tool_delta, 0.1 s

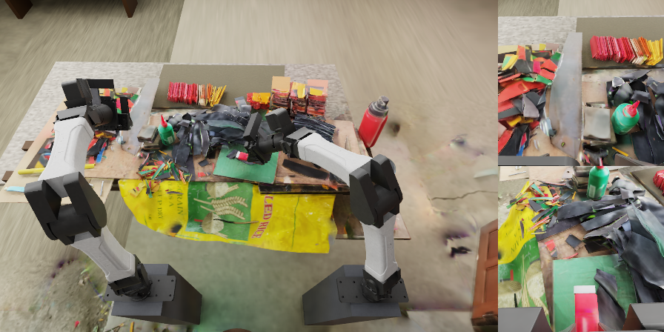R 14 795 526, -74 63 23, 29 -1 96, 22. L -419 697 590, 2 65 76, 100 0 -2, 74. Camera 879, 1 85 53, 100 -1 0

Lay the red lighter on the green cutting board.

R501493532506496498478 L500500500500500500501
